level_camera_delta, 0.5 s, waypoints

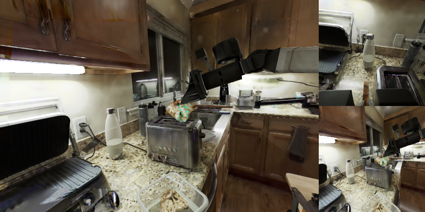R 87 75 478, -86 30 41, 42 -5 91, 5. Camera 393, -1 18 98, 100 6 0

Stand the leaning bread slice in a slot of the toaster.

R510498574492499489499
